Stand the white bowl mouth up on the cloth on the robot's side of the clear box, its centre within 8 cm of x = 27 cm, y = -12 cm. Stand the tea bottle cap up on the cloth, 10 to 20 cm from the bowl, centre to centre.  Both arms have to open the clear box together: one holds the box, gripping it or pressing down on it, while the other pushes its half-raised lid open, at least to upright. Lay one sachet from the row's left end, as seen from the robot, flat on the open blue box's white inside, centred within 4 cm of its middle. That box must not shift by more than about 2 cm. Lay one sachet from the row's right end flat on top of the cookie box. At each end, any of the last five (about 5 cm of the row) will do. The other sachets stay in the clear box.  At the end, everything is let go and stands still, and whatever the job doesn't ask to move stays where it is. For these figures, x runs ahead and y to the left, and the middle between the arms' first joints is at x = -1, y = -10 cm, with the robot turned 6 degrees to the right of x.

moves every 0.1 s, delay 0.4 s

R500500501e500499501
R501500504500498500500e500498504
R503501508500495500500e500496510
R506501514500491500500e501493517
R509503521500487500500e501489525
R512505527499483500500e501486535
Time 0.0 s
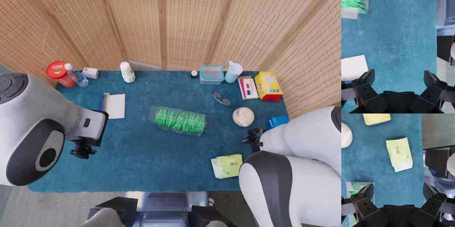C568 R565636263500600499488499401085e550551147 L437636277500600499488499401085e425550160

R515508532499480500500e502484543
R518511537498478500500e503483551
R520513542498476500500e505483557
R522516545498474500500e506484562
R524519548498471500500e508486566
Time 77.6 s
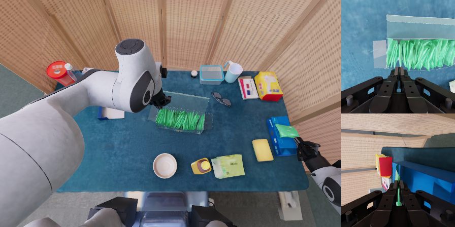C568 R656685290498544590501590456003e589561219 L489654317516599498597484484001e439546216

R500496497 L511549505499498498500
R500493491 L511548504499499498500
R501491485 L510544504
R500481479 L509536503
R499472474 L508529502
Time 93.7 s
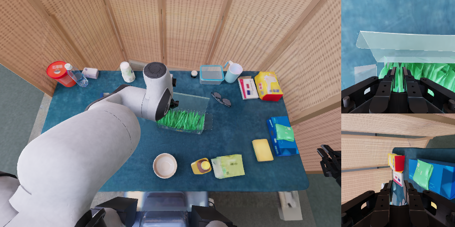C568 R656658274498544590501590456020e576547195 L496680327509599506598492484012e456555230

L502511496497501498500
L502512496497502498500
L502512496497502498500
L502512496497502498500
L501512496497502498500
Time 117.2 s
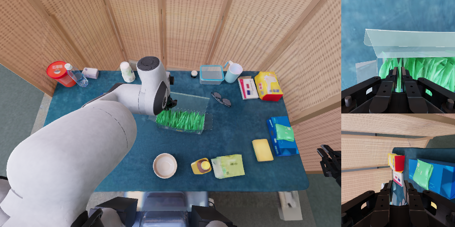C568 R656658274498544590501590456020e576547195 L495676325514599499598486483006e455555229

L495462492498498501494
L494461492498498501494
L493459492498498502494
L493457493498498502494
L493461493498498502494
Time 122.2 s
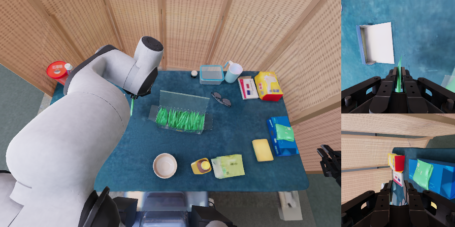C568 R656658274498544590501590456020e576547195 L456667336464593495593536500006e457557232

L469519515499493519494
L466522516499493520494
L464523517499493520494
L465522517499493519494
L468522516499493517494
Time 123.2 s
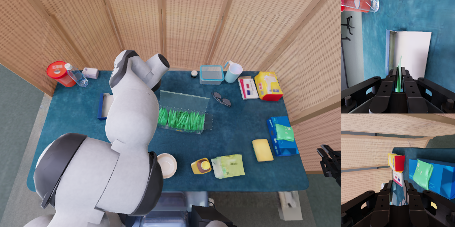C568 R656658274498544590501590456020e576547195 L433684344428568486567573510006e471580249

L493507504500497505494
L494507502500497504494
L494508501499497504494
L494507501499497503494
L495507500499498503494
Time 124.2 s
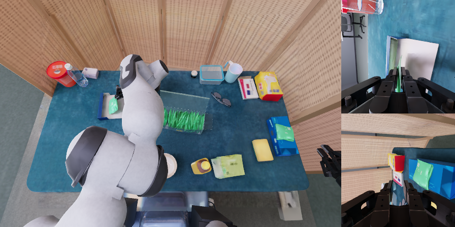C568 R656658274498544590501590456020e576547195 L426691348421560484559580512006e473591255

L498503499
L498503499
L498503499
L499503499
L500502499
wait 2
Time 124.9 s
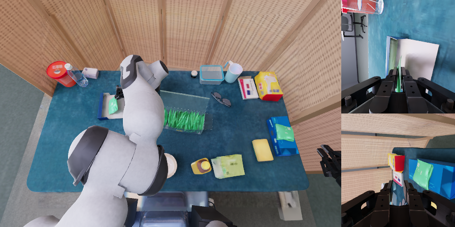C568 R656658274498544590501590456020e576547195 L426692348421559484558581512006e473592255

hold
hold
hold
L500501499500500500516
L500501499500500500516
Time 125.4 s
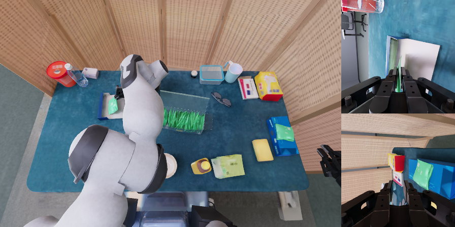C568 R656658274498544590501590456020e576547195 L426692348421559483557581512006e473593256

L500501499500500500516
L500499500500500500507
L499498500
L500497501
L500497501
L500497501
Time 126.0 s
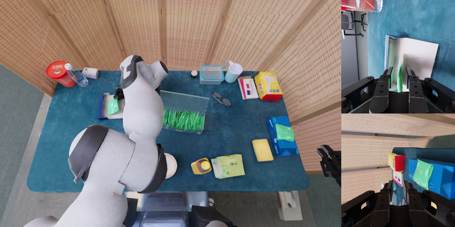C568 R656658274498544590501590456020e576547195 L426693347421559482557581512022e473593256

L500497501
L500497501
L500497501
L500498500
hold
L502498499
L504496500
L509492501
L514488501
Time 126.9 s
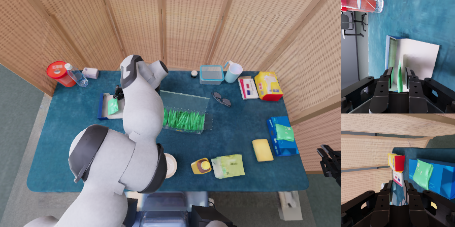C568 R656658274498544590501590456020e576547195 L426693348421558483557581512022e473593256

L520476501
L524467501
L526453502
L525443502
L522440502
L518442502
L513455501
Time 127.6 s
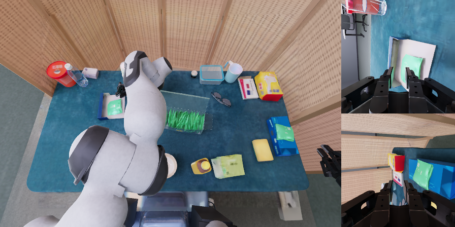C568 R656658274498544590501590456020e576547195 L430688349421558483557581513022e474593255

L508468500
L503484499
L500494498497501501500
L499499498497501501500
L499499498497501501500
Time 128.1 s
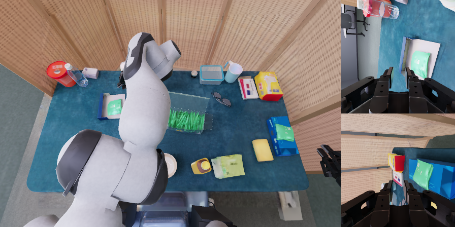C568 R656658274498544590501590456020e576547195 L439666351421559483558580515022e473586251

L499499498497502501500
L499500498497502501500
hold
hold
hold
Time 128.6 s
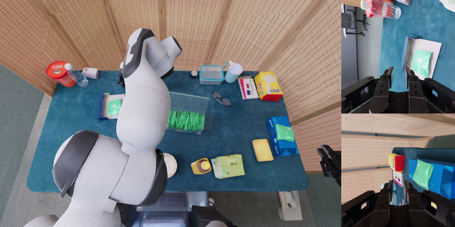C568 R656658274498544590501590456020e576547195 L440664351422560483558580515022e473585251

hold
hold
hold
hold
hold
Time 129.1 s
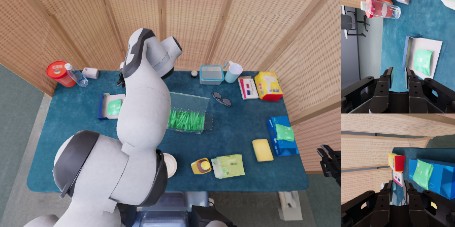C568 R656658274498544590501590456020e576547195 L440663351421559482558581512022e473585251

hold
hold
hold
hold
hold
hold
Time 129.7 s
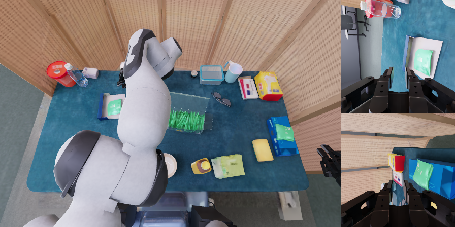C568 R656658274498544590501590456020e576547195 L440664351421558482557581512022e473585251

hold
hold
hold
hold
hold
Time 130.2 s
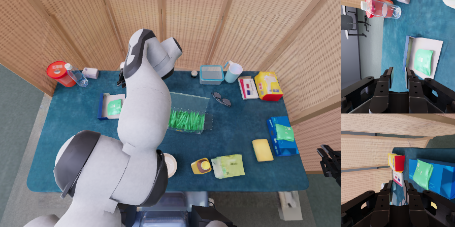C568 R656658274498544590501590456020e576547195 L440664351421558482557581512022e473585251

hold
hold
hold
hold
hold
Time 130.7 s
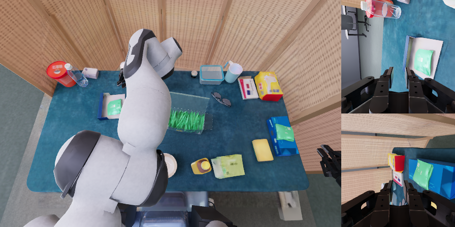C568 R656658274498544590501590456020e576547195 L440664350421558482557581512022e473585251

done
